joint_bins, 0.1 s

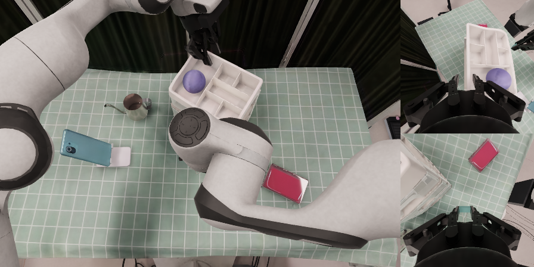R joints -79 36 102 -151 -58 124 95, 368 -95 150, 7 -15 -99, -95 -31 -2, 29. L joints 12 66 -67 -56 32 96 40, 669 -95 236, -23 -35 -91, -85 52 1, 38. Camera 175 -64 878, 37 0 -93, 1 -100 0

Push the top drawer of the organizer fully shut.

124 126 125 121 126 136 141 1 126 128 127 135 129 123 129 114
